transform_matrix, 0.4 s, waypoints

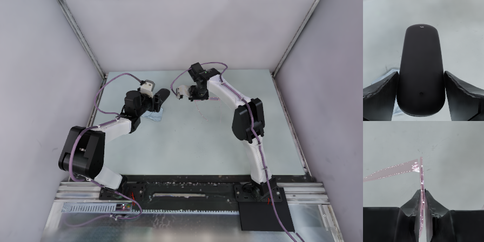R 469 -71 100, 30 17 -94, 95 9 32, 4. L 430 170 140, 86 -39 -32, -41 -91 2, 61. Camera -122 12 854, 51 3 -86, 1 -100 -3
right matrix: -0.134 0.945 0.298 0.469 0.982 0.087 0.167 -0.071 0.132 0.315 -0.940 0.100; gripper: 0.004
left matrix: 0.303 -0.408 0.861 0.430 -0.113 -0.913 -0.393 0.170 0.946 0.022 -0.323 0.140; gripper: 0.061

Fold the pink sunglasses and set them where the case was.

right matrix: 0.097 0.977 0.188 0.438 0.985 -0.121 0.120 -0.212 0.140 0.174 -0.975 0.097; gripper: 0.000
left matrix: 0.177 -0.541 0.822 0.431 -0.004 -0.836 -0.549 0.035 0.984 0.093 -0.150 0.103; gripper: 0.019
